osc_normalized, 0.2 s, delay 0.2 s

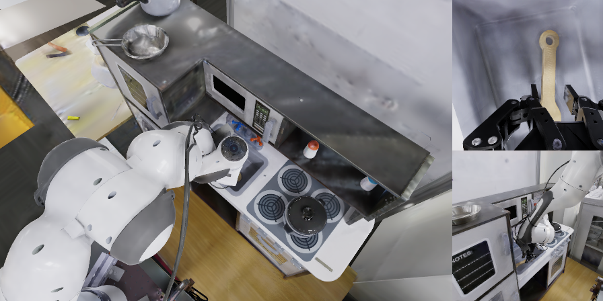R 613 42 -42, 21 22 -95, 95 -28 14, 40. Camera 272 -244 952, 34 29 -89, 65 -76 0

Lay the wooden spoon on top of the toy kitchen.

[0.000, 0.000, 0.000, 0.000, 0.000, 0.000, 0.12]
